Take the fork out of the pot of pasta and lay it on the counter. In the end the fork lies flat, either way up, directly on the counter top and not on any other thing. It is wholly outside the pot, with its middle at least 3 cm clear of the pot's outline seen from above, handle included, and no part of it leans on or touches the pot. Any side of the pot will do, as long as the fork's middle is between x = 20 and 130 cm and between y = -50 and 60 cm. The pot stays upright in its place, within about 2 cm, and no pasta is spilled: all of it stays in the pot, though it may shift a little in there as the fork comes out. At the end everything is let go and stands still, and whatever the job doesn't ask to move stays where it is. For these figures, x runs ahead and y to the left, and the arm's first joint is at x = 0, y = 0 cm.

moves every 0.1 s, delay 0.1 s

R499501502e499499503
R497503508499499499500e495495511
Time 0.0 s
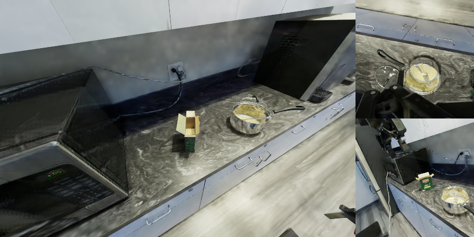C542 R607515307509598520418518446088e654449185

R493506518497497498500e488490524
R488511531495495497500e480485541
R483517545493493496500e472481559
R479525557491491495500e464480576
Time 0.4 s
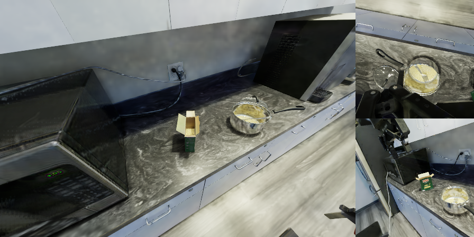C542 R606517310509598518419518444088e651447190

R477536566489490495500e457484590
R476547573487489495500e453491601
R476558577486488495500e451501608
R476569578486488496500e451512612
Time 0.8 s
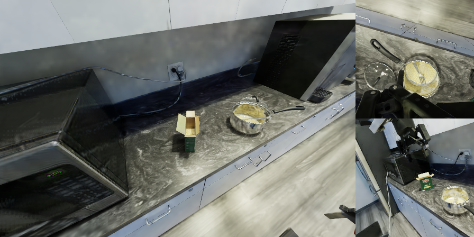C542 R600528325513599510425516436088e642443211

R477578575485488496500e452524611
R479585569486488497500e455534607
R482587562486489498500e460543599
R484586554487490499500e465548588
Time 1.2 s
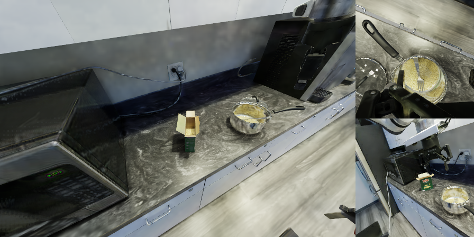C542 R594551344518598498434511426088e629448239

R487581546488491500500e471550576
R489571537490492500500e477547563
R491556529493493501500e483540548
R493537521495495501500e489529532
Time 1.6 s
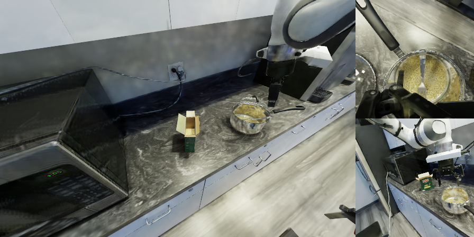C542 R592576355521597489441504420088e621460260

R494518514497497502500e495517518
R495504509498498502500
R496497506
R497496503
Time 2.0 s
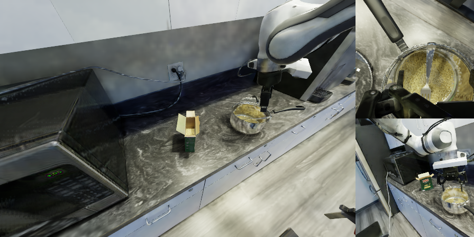C542 R591583359522597487443502418088e618466267

R498497501
R499499499
hold
hold
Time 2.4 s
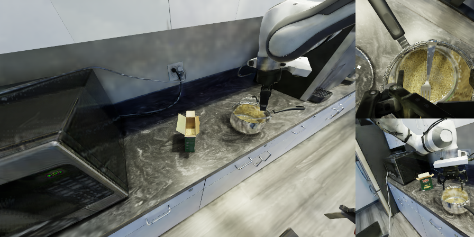C542 R591583359521597487444501417088e618466267

hold
hold
hold
hold
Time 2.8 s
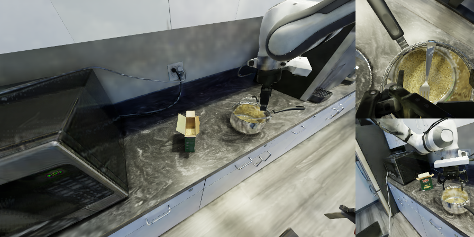C542 R591583359520597486444500417088e618466268

hold
hold
R499507501501501500460
R499516502501502500460
R500530501501503500460
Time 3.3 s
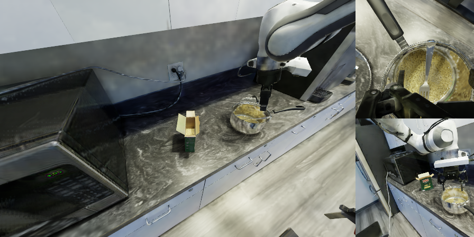C542 R590583359520597485444499417082e618467268

R500542502501504500460
R500536503502504500469
R501533503502504500478
R501528503503504500487
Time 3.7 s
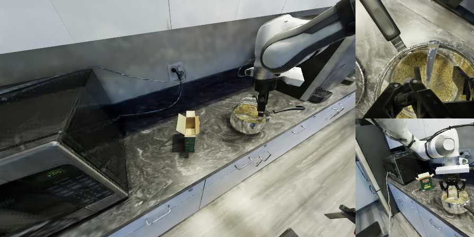C542 R591593358520596483443498418045e617470271

R501521504503503500500
R500517504504503500500
R500512504504503500500
R500509503504503500500
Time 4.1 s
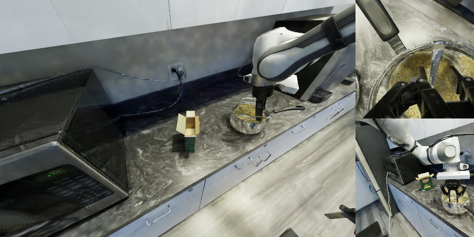C542 R591599358520596483443497418036e617473273

R501506503503503500500
R501505502503503500500
R501504502503503500500
R500503503503503500500
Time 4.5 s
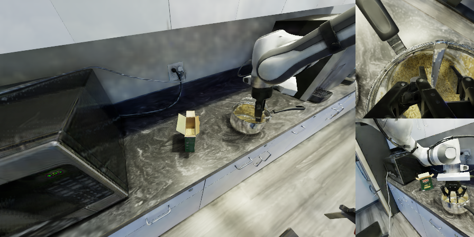C542 R591600358520597483442497418036e617474274

R500503503503502500500
R500503503503502500500
R500503502503502500464
R501502500502502499464
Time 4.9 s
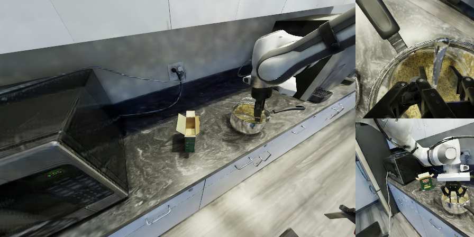C542 R591601359519597484441498419035e617474274

R502501498501501499466
R502500498501500499476
R501499498501499499485
R501498498500499499490
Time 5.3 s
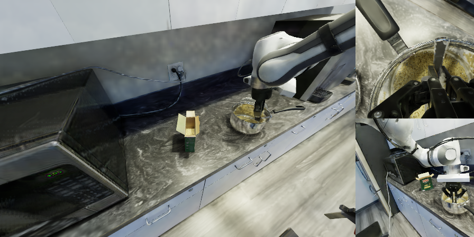C542 R591602359519597485440499420011e617474274

R501498498500499499490
R501498498500499499490
R501498498
R501498498
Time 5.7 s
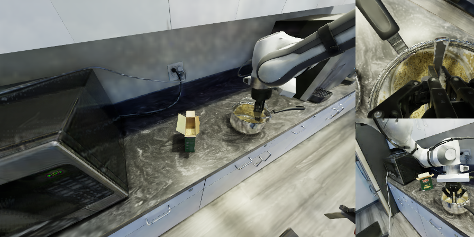C542 R591602359519597485440500420011e616474274

R501498499
R501498499
R503489498
R505480496
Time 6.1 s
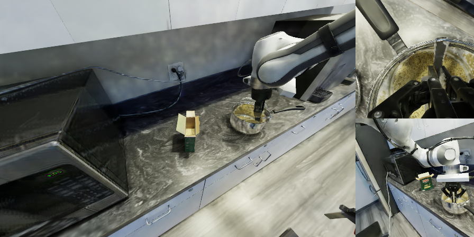C542 R591602359520597485441500419011e616473273

R507460495
R509442494
R508426493
R507416493
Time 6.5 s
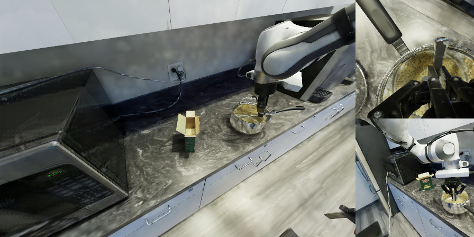C542 R592593359520597486440501420011e618469270

R505437493
R503462494
R501486495498498501490
R500500496497498501490
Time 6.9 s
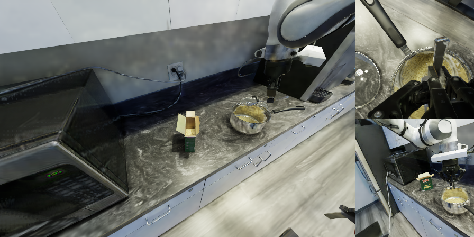C542 R594574358520597487439503421011e621462263

R500504497497498501490
R499502500498498501490
R498500502
R497499503
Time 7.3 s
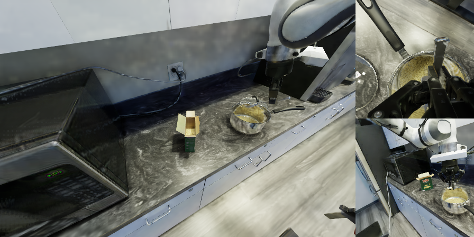C542 R594575356521597486441501420011e621461263

R497499503
R497499503
R498499503
R498500503
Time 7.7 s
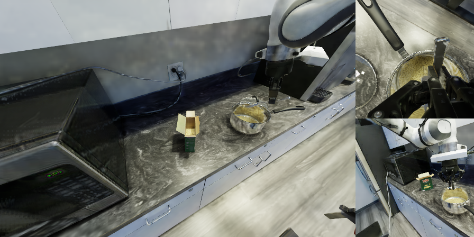C542 R594574356520597486441501419011e621461263

R499501502
hold
hold
hold
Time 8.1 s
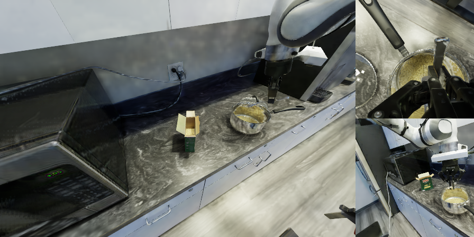C542 R594574357520597486441500419011e621462263

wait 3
R488498495502502502490
R476498491505505505490
R463498487507507507490
R457497483510509508490
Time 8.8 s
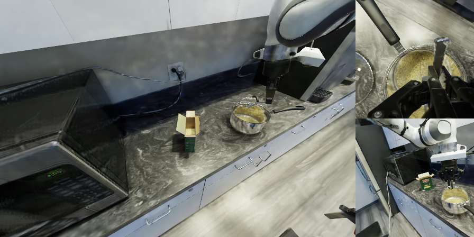C542 R589575357517598486440499420011e620462263

R455497478511510508490
R467496479510508506490
R468497478510509506490
R468498478511510507490
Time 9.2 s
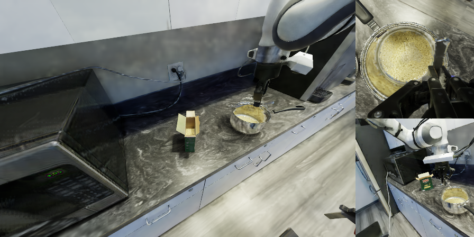C542 R576575354508599492435500424011e619460260

R463500477511511508490
R472500479509509506490
R471503478509509506490
R469506478510509507490
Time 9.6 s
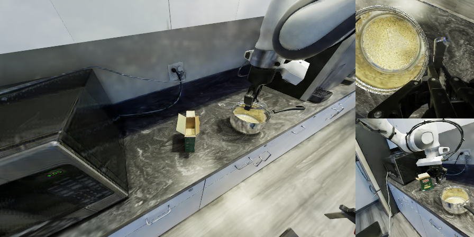C542 R565576350501600500430501429011e618458256

R464509477511510508490
R473507479509509507490
R475513480509509507490
R477519482510509508490
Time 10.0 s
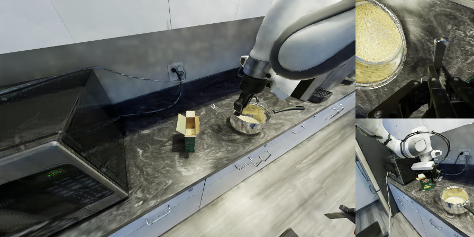C542 R554580346495600508425501434011e616457254

R475525482511510509490
R481522484508508506490
R485529487507507505490
R489534492507506504490
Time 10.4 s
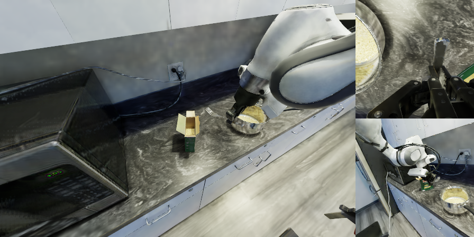C542 R546586342488598515420499440011e613458254

R490541495508506504490
R493535495507505503490
R494538495505504502490
R496539496504502501490
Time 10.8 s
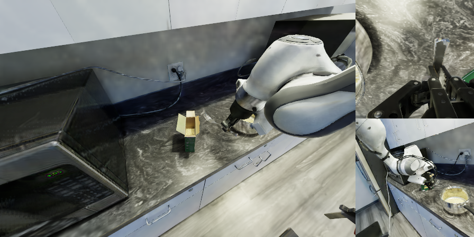C542 R543597340485597520418499443011e609462257

R497531498503502501490
R498531499503501500490
R498530501503501500490
R497525502503501500490
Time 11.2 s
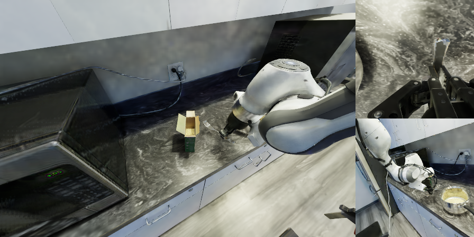C542 R543607339485597521417499444011e605467261

R497522502503501501490
R497516502503501501490
R497511502503501500490
R497506502503501500490
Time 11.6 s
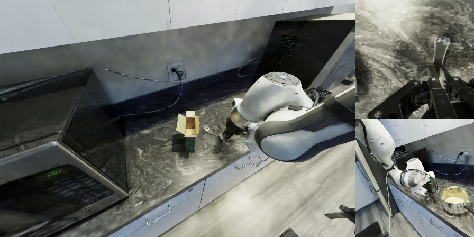C542 R542614339485597521417499444011e602471264

R497503502503501500490
R497501502503501501490
R498501501503501501490
hold
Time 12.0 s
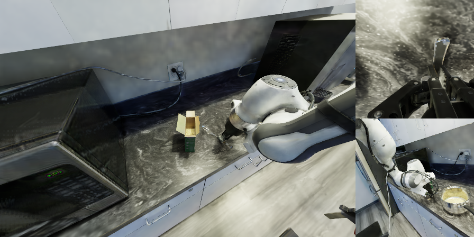C542 R542616339485597521417499444011e601473265

hold
R499499500503500500526
R499498500503500500526
R499498499502500500526
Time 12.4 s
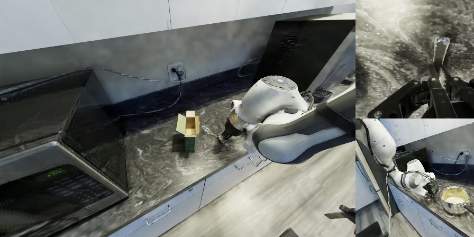C542 R542616340484596522417499444015e601473265

R500498498501501500517
R501488497500500500508
R503478497
R505455495
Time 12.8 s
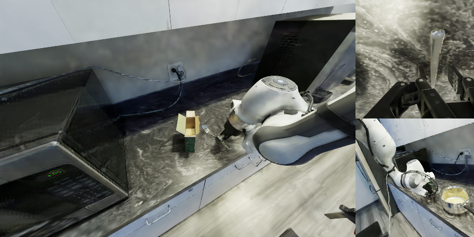C542 R541615340484596523417500445037e601472264

R507434491
R512419485499500499540
R516411478498500498540
R516433476497500498540
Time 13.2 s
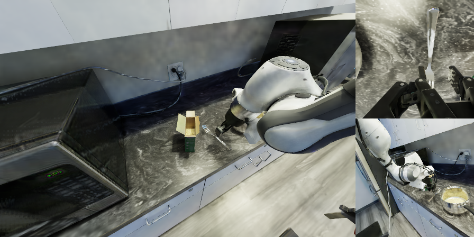C542 R540601342483595526416500445042e605466259

R515458476497499498540
R513482479497499498532
R511497483497499498524
R509502486497499498515
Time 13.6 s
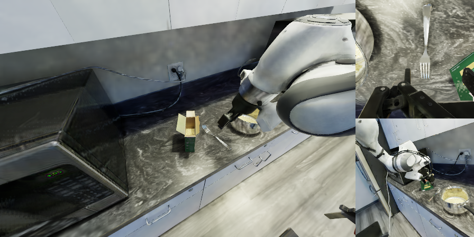C542 R542587340483595526416500445077e611457251

R507500489497499499507
R505497492
R504495495
R503494497
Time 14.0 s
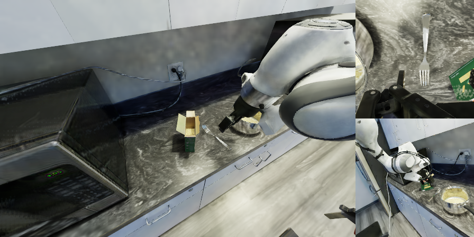C542 R543588337485596524416500445088e611457251

R502496499
R501498499
hold
hold
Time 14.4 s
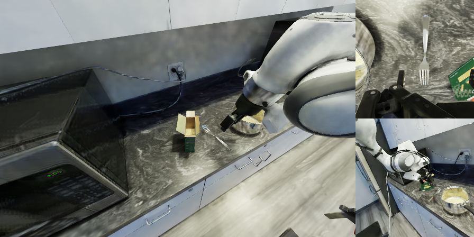C542 R544587336484596523417500445088e613456250

R499502501
R499501502
R499501502
R499501502
R499501502
R499501502
R499501502
R499501502
R499501501
R498501501
R498501501
R498501501
R498501501
R498501501
R498501501
R499501501
R499501502
R499501502
hold
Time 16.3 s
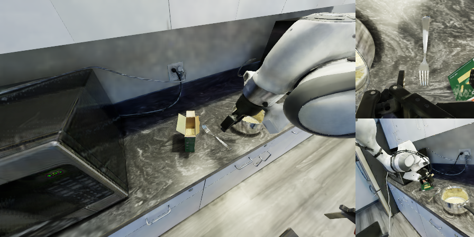C542 R544587336484596523417500444088e613456250

hold
hold
hold
